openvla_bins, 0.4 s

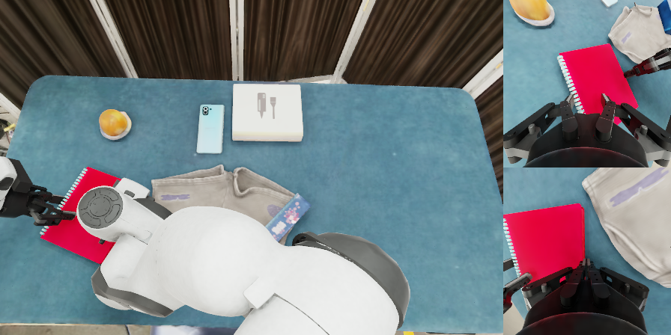R -322 155 831, -24 28 93, 88 46 9, 1. L -472 101 824, 46 23 86, 67 55 -50, 55. Camera 857, 2 -38 -93

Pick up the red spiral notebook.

128 128 128 128 128 128 1 130 118 116 81 168 58 165
